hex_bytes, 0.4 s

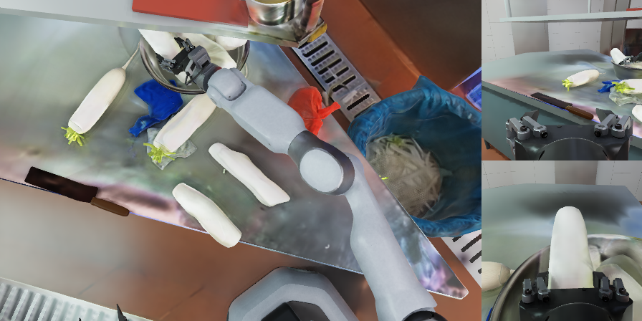R -219 1165 589, -62 46 63, 71 -1 71, 64. L -331 1073 -131, -33 27 91, 94 -1 34, 90. Camera 1260, 0 98 21, 100 0 0

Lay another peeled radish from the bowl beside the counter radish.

9778056767478F678EBE6800800800800800800000
